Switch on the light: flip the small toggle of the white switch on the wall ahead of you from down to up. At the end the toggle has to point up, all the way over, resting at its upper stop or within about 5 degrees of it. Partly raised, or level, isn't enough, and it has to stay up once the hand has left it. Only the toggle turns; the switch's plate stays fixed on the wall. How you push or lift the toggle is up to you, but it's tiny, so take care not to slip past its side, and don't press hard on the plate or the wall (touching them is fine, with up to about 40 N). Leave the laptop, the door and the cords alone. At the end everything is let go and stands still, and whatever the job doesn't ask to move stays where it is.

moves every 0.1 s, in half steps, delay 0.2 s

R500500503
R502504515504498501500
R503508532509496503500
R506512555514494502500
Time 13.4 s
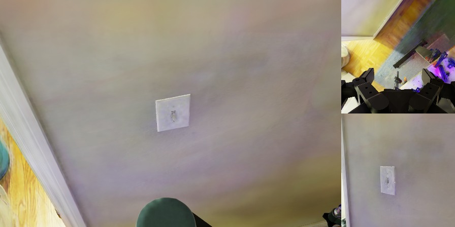C554 R500698298500600503580502440085

R510518577520490505500
R512524599526488505500
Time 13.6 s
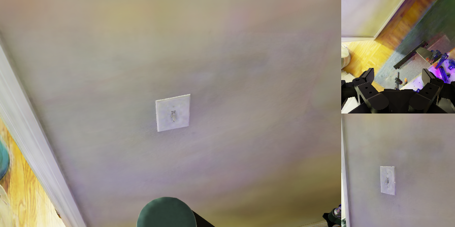C554 R500698300500600505581503441085

R516528615530484506500
R518530631536480506500
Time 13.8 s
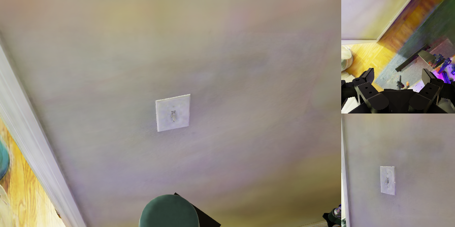C554 R500698304499600509582506442085

R521532642540478504500
R523532652545474504500
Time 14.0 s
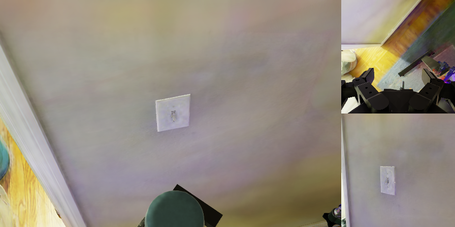C554 R501699311498599515583510446085

R524530656548472501500
R524528656552470499500
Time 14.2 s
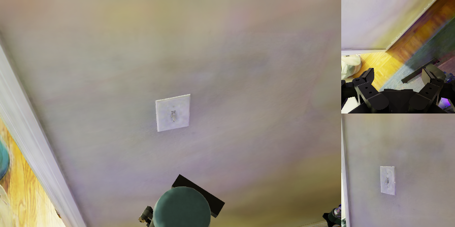C554 R502701319496597523585516451085

R525526652555468497500
R525522646558466494500
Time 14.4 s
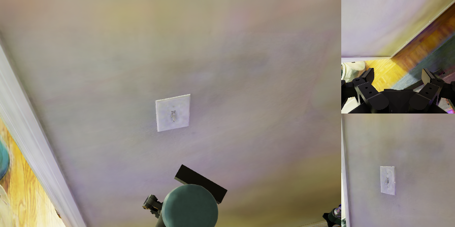C554 R504702329494594533588521457085

R525520638558464491500
R522516627558464488500
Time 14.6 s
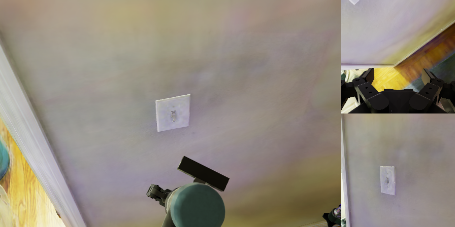C554 R505704339492590543591525466085

R520512614557464485500
R516510600557464482500
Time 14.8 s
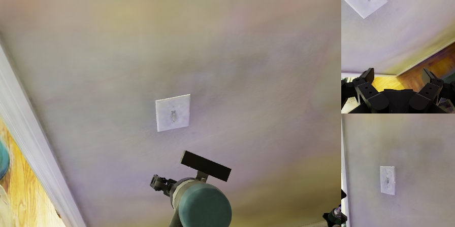C554 R507704348490584554593527476085

R513508586556466481500
R508506570553466478500
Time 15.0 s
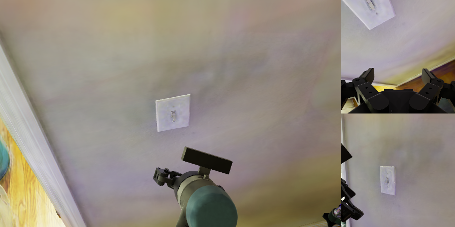C554 R508705355488577563596526487085

R504504558552468477500
R502504545549470477500
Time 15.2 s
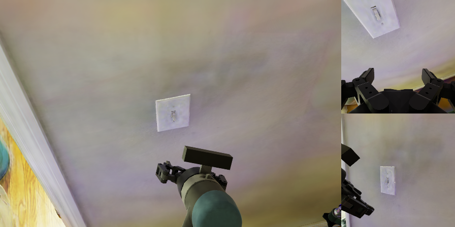C554 R509705361486569571597523497085

R498504534544474479500
R497504524539476479500
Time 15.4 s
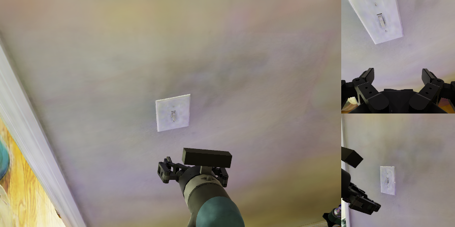C554 R509704365484562577598518506085

R496504516535480480500
R495504509529482483500
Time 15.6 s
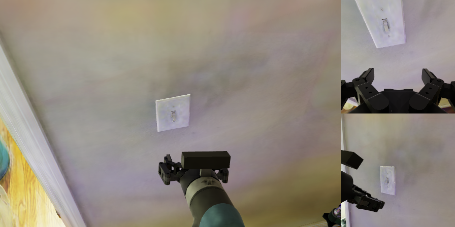C554 R509704367482554582598513513085

R496506504522486485500
R496506502515490490500
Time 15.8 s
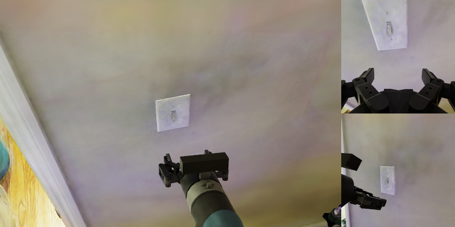C554 R509704369480549585598507518085

R499506499510494493500
R499508499506496497500
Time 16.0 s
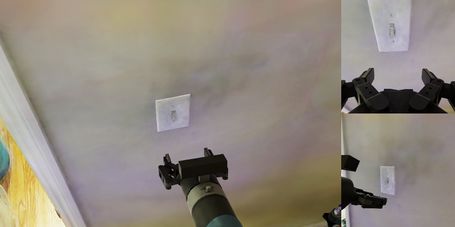C554 R509704369479545587598503522085

R500508497
R500508497
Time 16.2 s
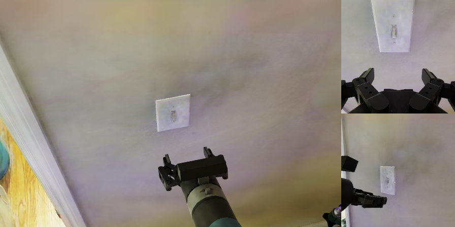C554 R509704369479543588597500523085

R500508497
R500508497
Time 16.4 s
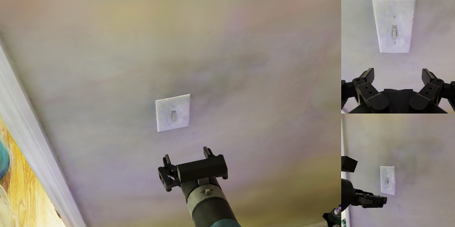C554 R509704369478542588597499524085

R501506499
hold
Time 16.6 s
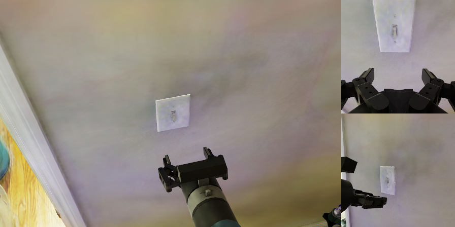C554 R509704369478542588597499524085

hold
hold
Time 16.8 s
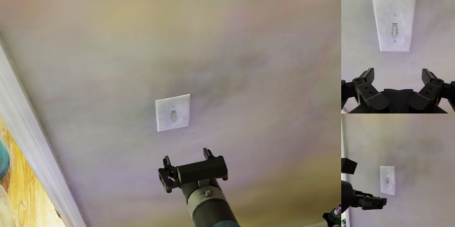C554 R509704369478542588597500524085

hold
hold
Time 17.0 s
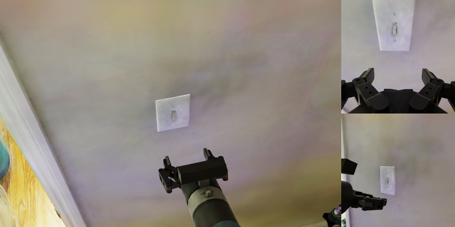C554 R509705369478542588597500524085

R496496510509500503460
R491494519520500505460
R487492529531500507460
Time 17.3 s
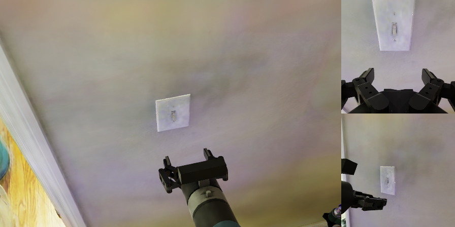C554 R509705369478542588597500524085

R483490539540500510490
R482490537543500510460
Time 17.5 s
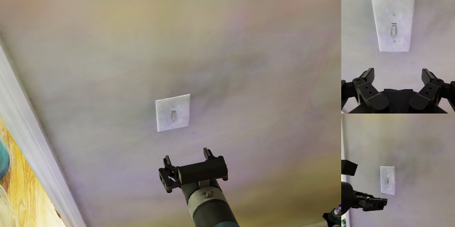C554 R509705370478539589597500524078

R479488540543500510460
R477488542543500510460
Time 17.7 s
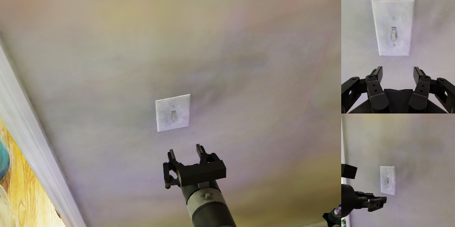C554 R508704372478532592597500524050

R479488538539500508460
R477488539536498509468
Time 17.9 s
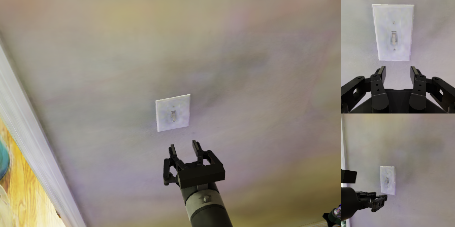C554 R507704374477523595597500523038

R477490539531498507482
R480492533524498506494
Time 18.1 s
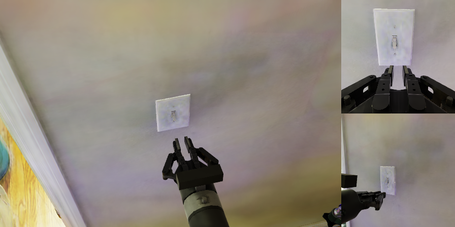C554 R506703377477515596597500523012

R483492533520498505495
R484494532514500502500
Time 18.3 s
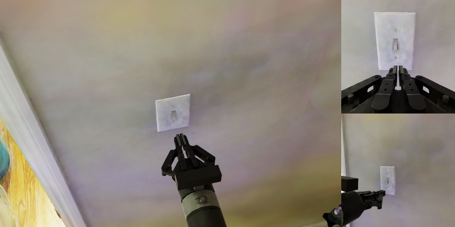C554 R505703379477508597597500523003

R488494524510500501500
R488492524507500501500
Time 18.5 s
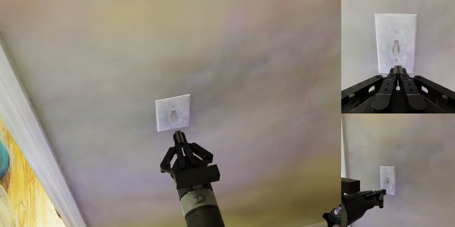C554 R504703381476504597597500524001

R490492523
R489488520
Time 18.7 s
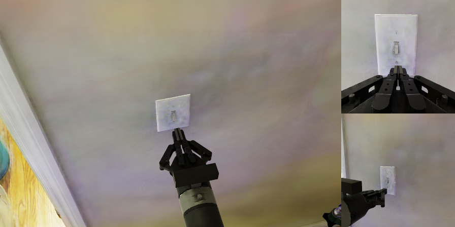C554 R504702382476501597597500524001

R492486517
R493484513
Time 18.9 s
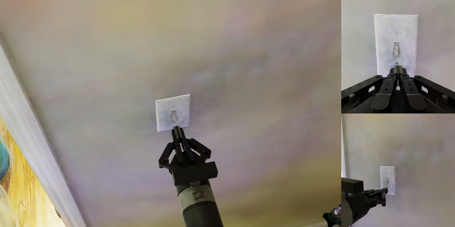C554 R504702384477500597597500523001

R495482509
R494480503
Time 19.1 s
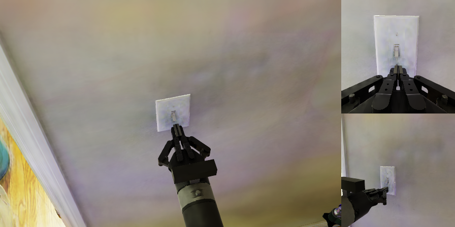C554 R503702385476500597597500524001

R496478499
R496476496
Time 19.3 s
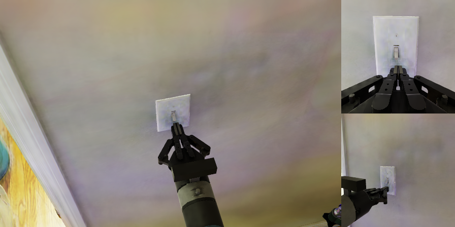C554 R503701385476500597597500524001

R497476494
R497478492
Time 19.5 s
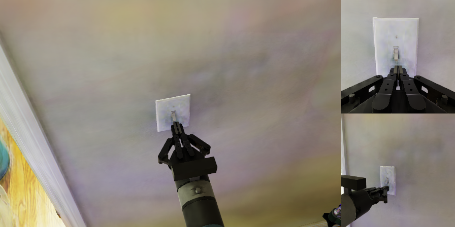C554 R503700385476500597597500524001

R497478492
R498478493
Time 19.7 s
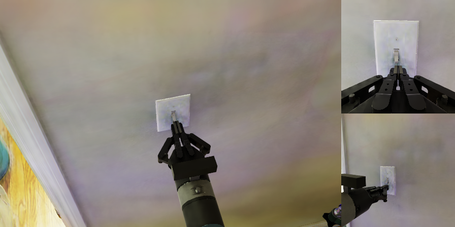C554 R503699385476500597597500524001

R498476493
R500474494
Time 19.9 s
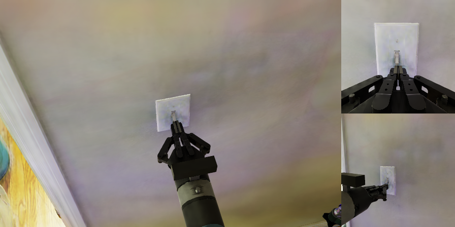C554 R503698385476500597597500524001

R500472494
R500476494
